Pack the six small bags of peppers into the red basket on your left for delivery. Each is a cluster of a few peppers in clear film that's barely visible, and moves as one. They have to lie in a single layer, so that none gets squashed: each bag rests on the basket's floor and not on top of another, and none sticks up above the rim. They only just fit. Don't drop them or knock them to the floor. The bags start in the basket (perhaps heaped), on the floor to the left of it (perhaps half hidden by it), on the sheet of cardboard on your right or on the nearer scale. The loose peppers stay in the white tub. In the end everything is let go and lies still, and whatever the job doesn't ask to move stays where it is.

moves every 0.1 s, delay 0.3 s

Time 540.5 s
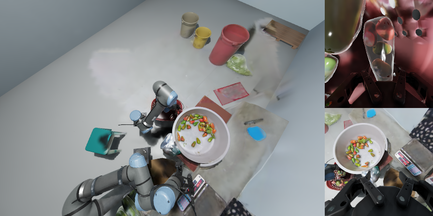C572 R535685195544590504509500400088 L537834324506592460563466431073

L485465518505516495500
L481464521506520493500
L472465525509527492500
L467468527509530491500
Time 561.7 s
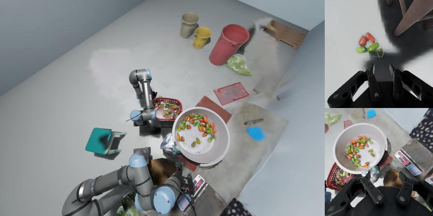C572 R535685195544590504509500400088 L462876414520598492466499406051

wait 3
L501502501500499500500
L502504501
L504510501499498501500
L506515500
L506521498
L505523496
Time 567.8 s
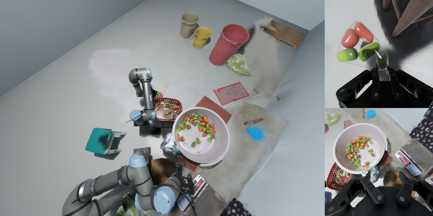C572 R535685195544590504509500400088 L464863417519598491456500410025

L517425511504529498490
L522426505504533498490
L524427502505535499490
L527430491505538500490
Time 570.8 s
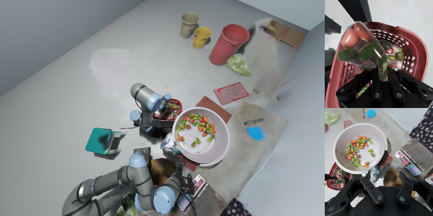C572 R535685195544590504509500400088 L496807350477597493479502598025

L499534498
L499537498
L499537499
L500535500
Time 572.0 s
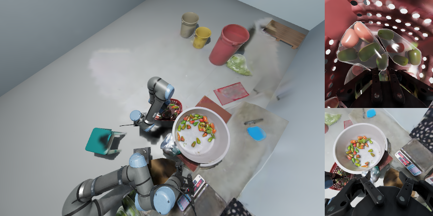C572 R535685195544590504509500400088 L496836350478598496480500598025

hold
L500501499500500500514
L499501499500500500512
L499501499500500500512
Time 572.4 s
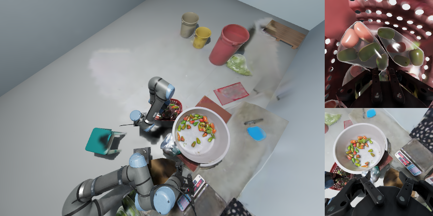C572 R535685195544590504509500400088 L496838350478598496480500598025

L499501499500500500505
hold
hold
hold
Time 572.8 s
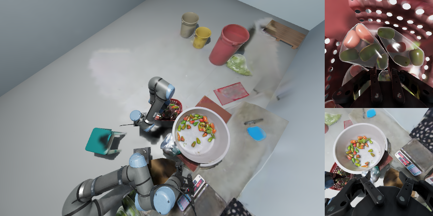C572 R535685195544590504509500400088 L496838350479598496480500598037

hold
L500497500
L501495500
L503485500
L506477501
L509460499500500500516
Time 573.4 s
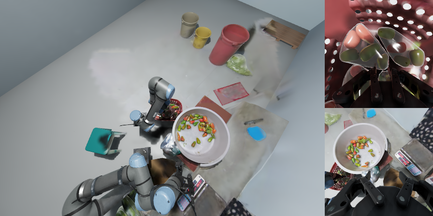C572 R535685195544590504509500400088 L496838350478598496480500598037

L510451497500500500516
L512437494500500500531
L513431493501500500517
L513427492501500499532
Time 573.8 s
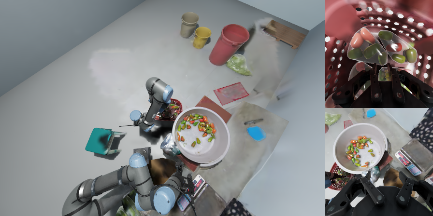C572 R535685195544590504509500400088 L499826349478597495480500598052

L513429492501500499518
L511440492500500499517
L510450493
L507467496
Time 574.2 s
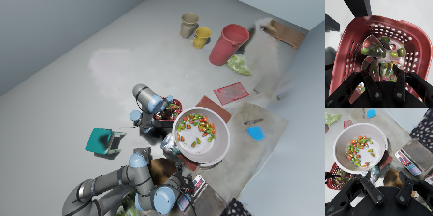C572 R535685195544590504509500400088 L502804346478597496480500598077

L505477498
L503489499
L502495500
L502498501
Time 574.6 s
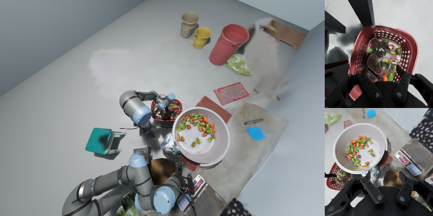C572 R535685195544590504509500400088 L505788344478597496480500598087

L502499501
L501499501
hold
hold
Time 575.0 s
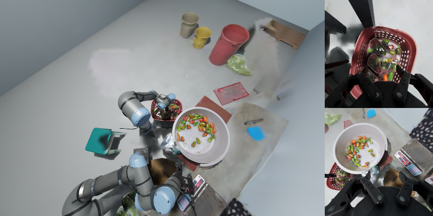C572 R535685195544590504509500400088 L505786344478598496480500598087

hold
hold
hold
hold
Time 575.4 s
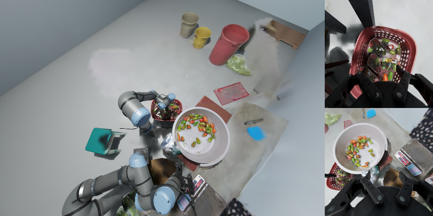C572 R535685195544590504509500400088 L505786344478598496480500598087

hold
hold
hold
hold
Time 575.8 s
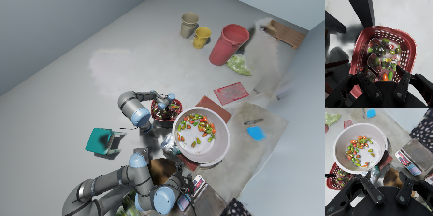C572 R535685195544590504509500400088 L505786344478598496481500598087

hold
hold
hold
hold
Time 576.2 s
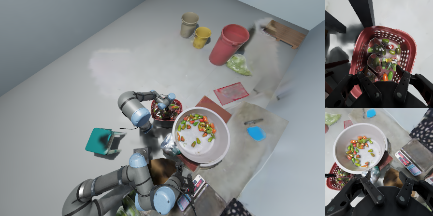C572 R535685195544590504509500400088 L505786344478598496480500598087

done
